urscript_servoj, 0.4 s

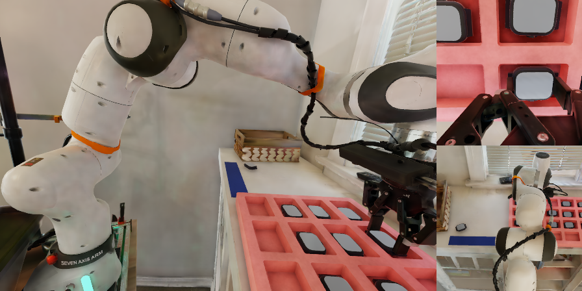R joints -22 25 -10 -85 4 109 -11, 587 -343 43, -2 0 -100, 37 93 0, 52. Camera 150 -474 286, 39 89 -26, 92 -38 7
servoj([-0.3840, 0.4291, -0.1789, -1.4764, 0.0699, 1.8994, -0.1951])
rq_move(104)

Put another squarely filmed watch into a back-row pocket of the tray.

servoj([-0.3840, 0.4184, -0.1789, -1.5103, 0.0720, 1.9403, -0.1977])
rq_move(65)
